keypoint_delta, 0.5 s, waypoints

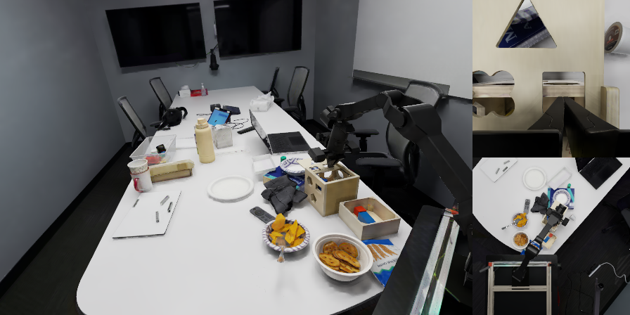R 329 463 873, -7 95 29, 97 0 24, 0. Camera 602, -4 41 91, 100 10 0

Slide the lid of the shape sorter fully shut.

R504499481505506478505506478
